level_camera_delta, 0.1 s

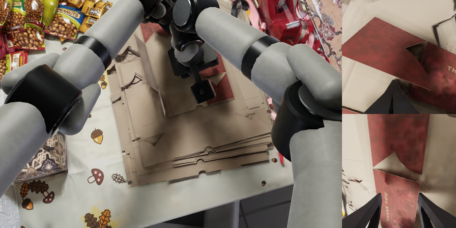R 10 717 285, 31 95 9, -91 33 -25, 45. L -41 736 407, 36 92 15, 62 -12 -77, 0. Camera 760, -10 97 22, 100 10 0

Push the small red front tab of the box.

R504496501501500498499 L497505496498500501500
